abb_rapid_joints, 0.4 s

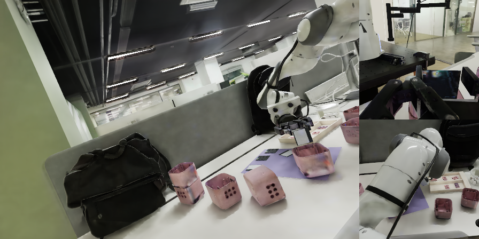R joints -28 67 18 -74 18 55 27, 418 11 150, -80 59 1, 59 80 -2, 53. Camera -83 600 399, 95 -30 -7, -31 -88 -36
MoveAbsJ [-28.4,66.6,18.3,-73.8,17.9,55.5,27.3], vmax, fine, tool0;
g_MoveTo 53.1;

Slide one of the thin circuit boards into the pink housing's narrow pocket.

MoveAbsJ [-27.8,70.0,18.3,-70.0,17.4,55.0,27.1], vmax, fine, tool0;
g_MoveTo 12.9;
